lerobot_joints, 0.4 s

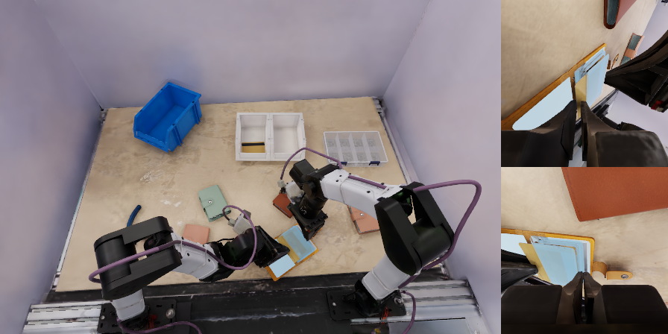R joints 26 96 54 -49 -11 -3, 193 -173 25, -11 16 -98, 49 -85 -19, 0. L joints -68 106 35 35 -8 -95, 153 -98 20, 43 -68 -59, 31 -50 81, 5. Camera -90 3 864, 54 -2 -84, -5 -100 -1
{"right_j1.pos": 26.5, "right_j2.pos": 95.9, "right_j3.pos": 54.4, "right_j4.pos": -49.2, "right_j5.pos": -10.9, "right_j6.pos": -3.4, "right_grip.pos": 0, "left_j1.pos": -67.7, "left_j2.pos": 106.0, "left_j3.pos": 34.8, "left_j4.pos": 34.9, "left_j5.pos": -8.3, "left_j6.pos": -94.9, "left_grip.pos": 6}

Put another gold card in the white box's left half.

{"right_j1.pos": 26.6, "right_j2.pos": 97.7, "right_j3.pos": 53.2, "right_j4.pos": -46.9, "right_j5.pos": -9.2, "right_j6.pos": -3.7, "right_grip.pos": 0, "left_j1.pos": -68.1, "left_j2.pos": 103.5, "left_j3.pos": 31.0, "left_j4.pos": 36.2, "left_j5.pos": -8.6, "left_j6.pos": -95.1, "left_grip.pos": 0}
